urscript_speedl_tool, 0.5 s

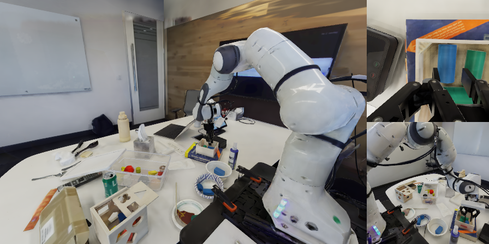R 219 501 964, 21 98 -2, -45 8 -89, 35. Camera 610, 1 34 94, 100 -3 0

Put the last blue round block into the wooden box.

speedl(in_tool([0.022, 0.115, -0.037, -0.09, 0.02, -0.15]), a=5)
rq_move(135)
